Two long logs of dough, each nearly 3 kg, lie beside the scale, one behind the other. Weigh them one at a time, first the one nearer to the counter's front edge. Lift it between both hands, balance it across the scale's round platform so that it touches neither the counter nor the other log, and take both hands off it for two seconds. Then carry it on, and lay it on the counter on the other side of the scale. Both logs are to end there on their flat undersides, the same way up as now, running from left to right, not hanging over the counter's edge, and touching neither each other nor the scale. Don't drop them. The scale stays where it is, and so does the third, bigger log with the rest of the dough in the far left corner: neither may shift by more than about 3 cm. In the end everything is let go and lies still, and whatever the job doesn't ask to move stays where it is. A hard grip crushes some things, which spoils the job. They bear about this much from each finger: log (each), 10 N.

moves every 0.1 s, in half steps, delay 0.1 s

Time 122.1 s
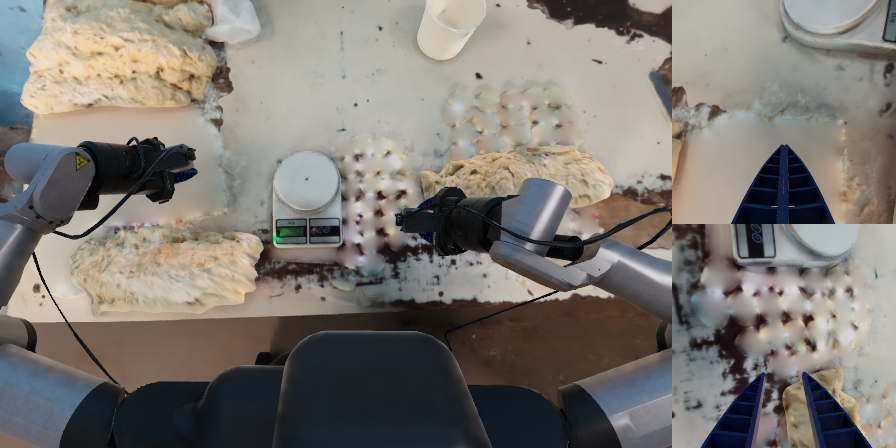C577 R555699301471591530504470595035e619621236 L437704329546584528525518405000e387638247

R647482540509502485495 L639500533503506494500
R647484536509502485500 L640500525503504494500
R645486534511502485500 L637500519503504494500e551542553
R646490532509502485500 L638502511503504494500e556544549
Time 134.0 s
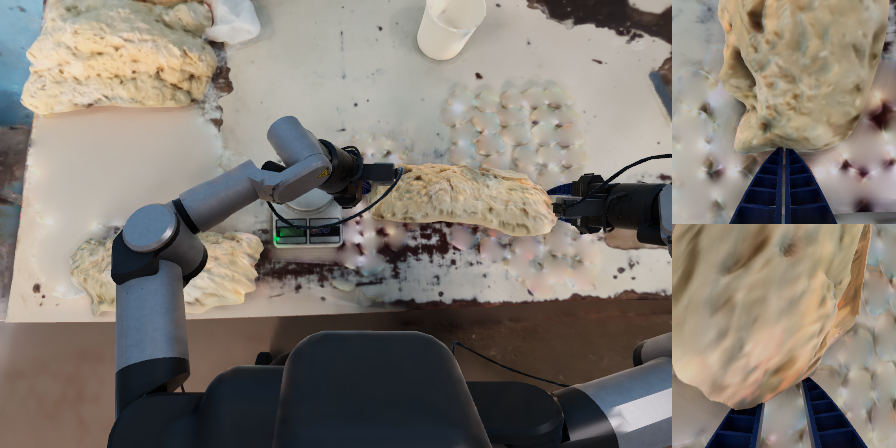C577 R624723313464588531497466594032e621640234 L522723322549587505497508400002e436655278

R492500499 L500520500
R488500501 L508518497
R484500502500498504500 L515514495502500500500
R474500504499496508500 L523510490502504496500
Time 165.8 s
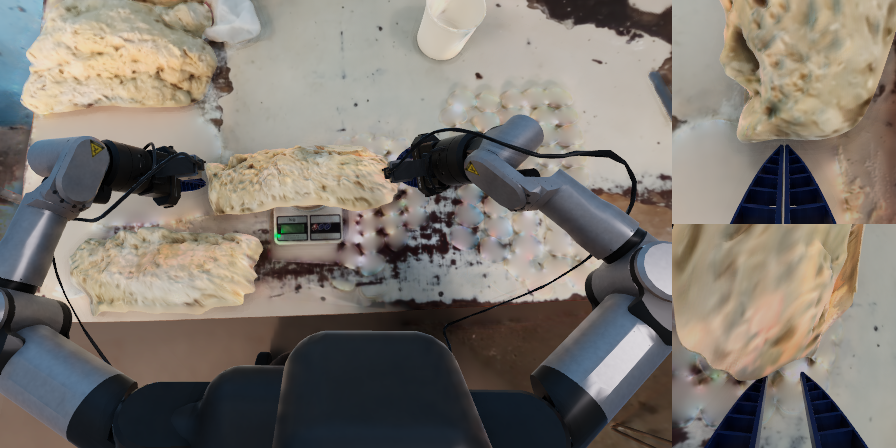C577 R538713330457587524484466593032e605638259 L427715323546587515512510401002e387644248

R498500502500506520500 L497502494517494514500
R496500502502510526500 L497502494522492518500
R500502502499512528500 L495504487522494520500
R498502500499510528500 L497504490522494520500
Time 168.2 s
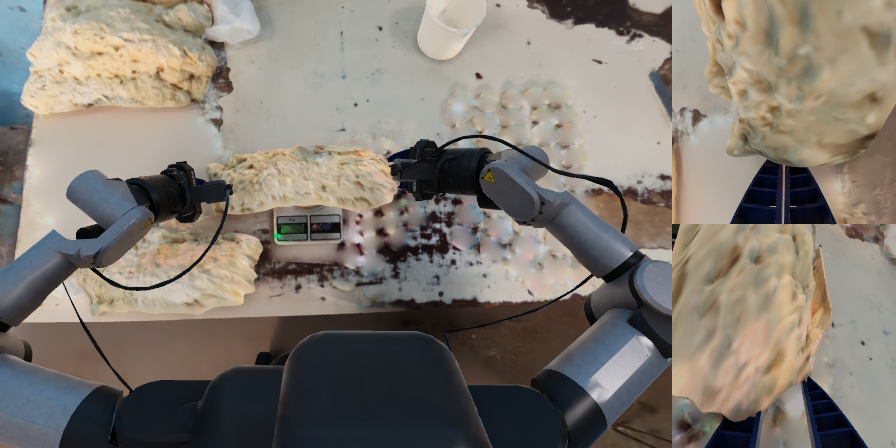C577 R531714330436571530503464593032e609645254 L431718321526588540516537408002e382637238

R456454498503494510500 L539458512507504491500
R458448498503494508500 L539448512507504491500
R458452500503496508500 L539450516507506489500
R458458502505496509500 L539458518509506489500
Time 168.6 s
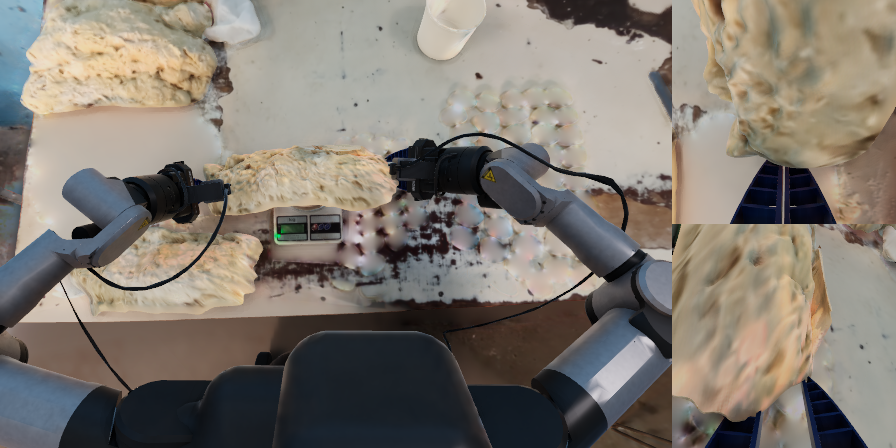C577 R530711330436571529503464593032e608644255 L430715321525589539516536408002e381635237

R440462500505494509500 L521462516509504489500
R424460501505494509500 L505460515509502489500
R394458500505492511500 L474464516507500491500
R373456500503492510500 L454466516507500491500
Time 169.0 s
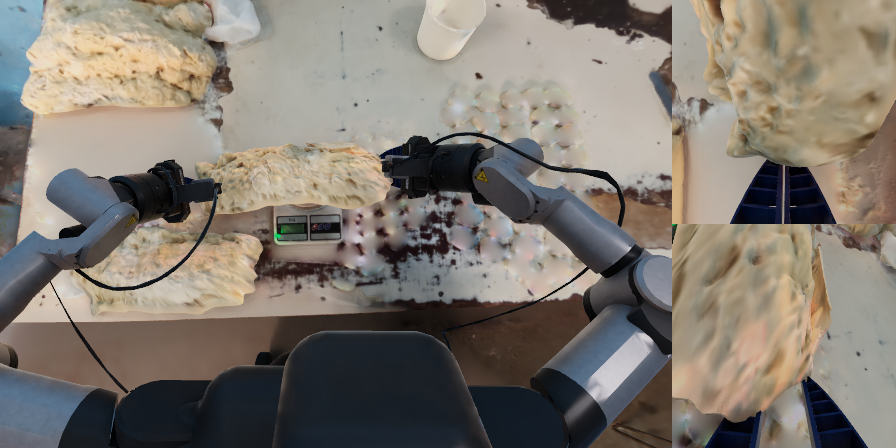C577 R523710330436571529503464593032e605644258 L423713320526588539515536408002e381632235

R356456498505490511500 L434470514507496491500
R345458499507490511500 L424472513507494491500
R342462497505490513500 L420476513507496491500e494496477
R342460497503488512500 L420478515507496491500e496508482
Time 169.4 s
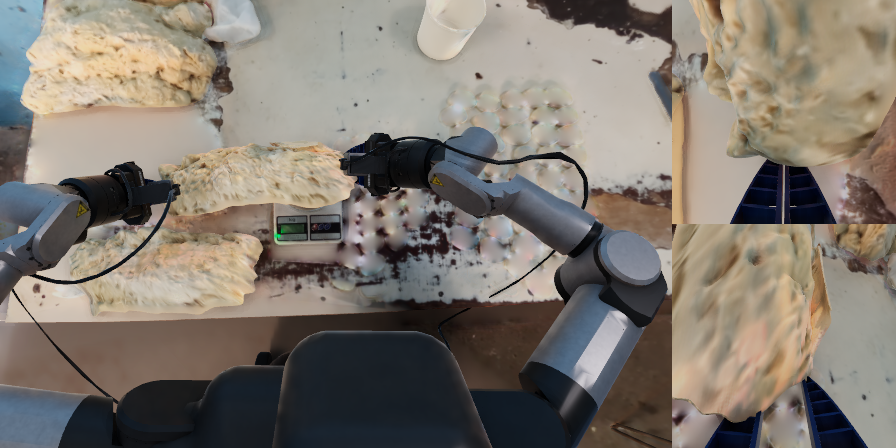C577 R501709331435571528500464593032e594645267 L402712319525588539517536408002e379628230

R342460495503490510500 L422478513507494491500
R342462491503490510500 L423480511507494491500
R343464487503490510500 L423480511505496490500
R345462487503490510500 L422480513505496488500
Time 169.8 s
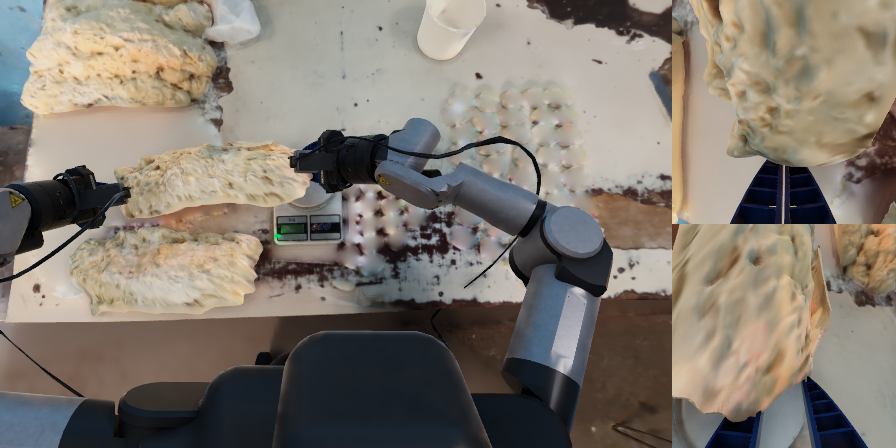C577 R477708332434570525498464593032e577646275 L378712317523589540520536409002e379631228

R355464484503490510500 L432480514507496489500
R365466485503492510500 L442476519509498489500
R387480483501492510500 L464488521509500489500
R405490483501492510500 L482500524509500491500
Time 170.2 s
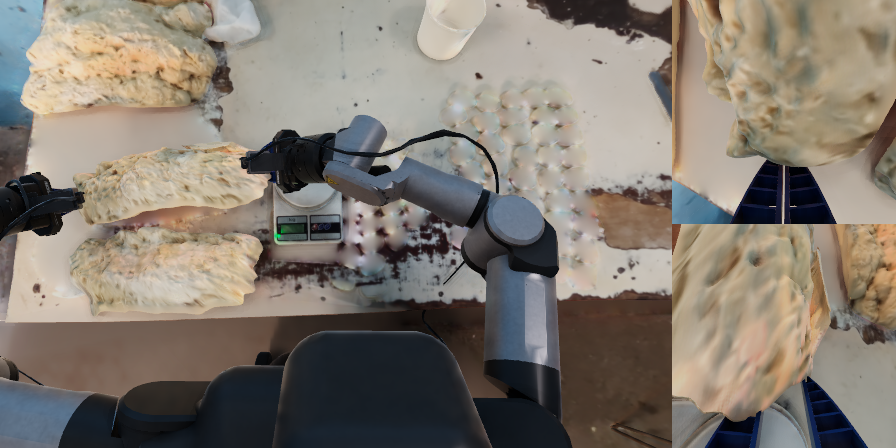C577 R457710332433570523495464593032e559648278 L358714314523588541524536410002e380639233

R427504483501494510500 L504518522507502491500
R437512482501496510500 L516528522507502491500
R452514481501496510500 L530532523507504491500
R456512482501496512500 L536528523505504490500
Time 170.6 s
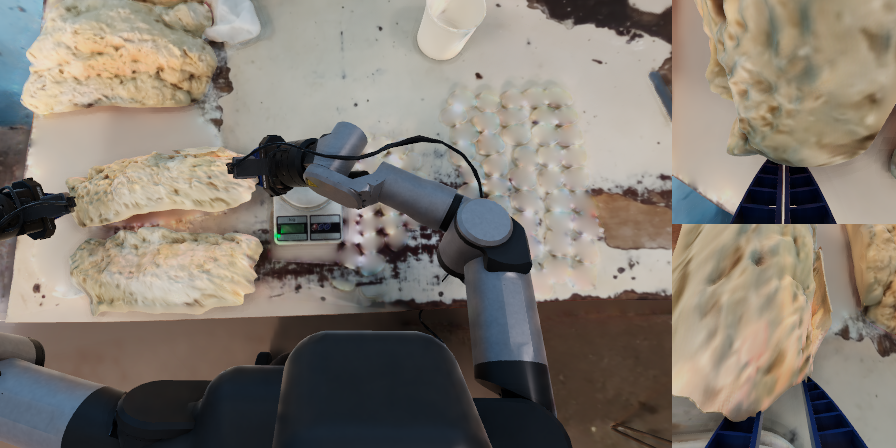C577 R454717332433571523494464593032e553651277 L355721314523588542525536410002e382644237

R455500484501496512500 L536516525505504490500
R454492482499496512500 L536506525507504493500
R458482482499496510500 L536498523505506492500
R460478480499496510500 L537498518503506490500e505512507
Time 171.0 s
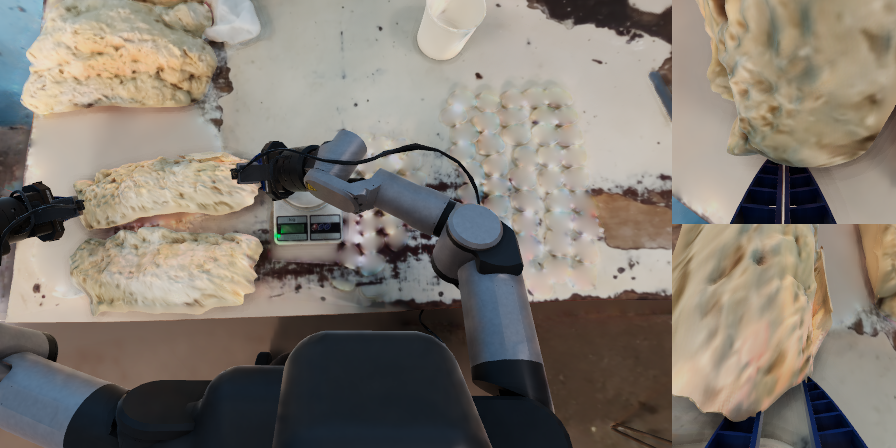C577 R454722332433571523494464593032e552654276 L355725314522588542525537411002e383648238

R468484481499496506500 L535502513501504492500
R477492484500496504500 L531504509501504494500
R487494491500498502500 L520502504500504496500
R496494498500500502500 L508498501500502498500
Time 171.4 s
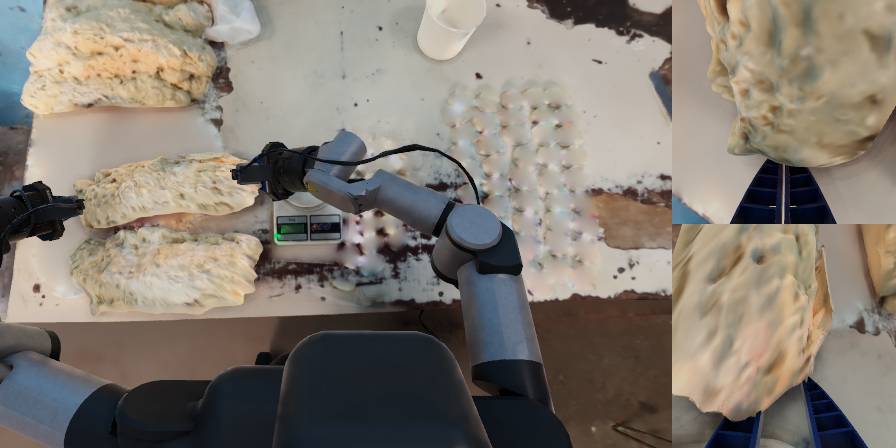C577 R454723332434571523494464593032e552655276 L355725315522588542525537410002e384648239

R504492500 L500496498
R512492501502500500500 L494494495500500498500
R508494501e512488505 L500494500
R500496498 L502496502
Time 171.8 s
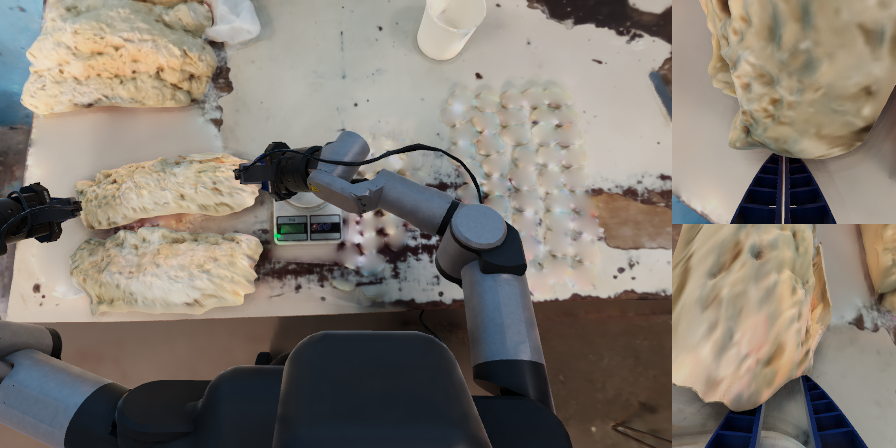C577 R455722332433571524495464593032e554654276 L354725313522588542525536410002e384648239

R500498500 L502496504
L504496504
L504498504
L504500502
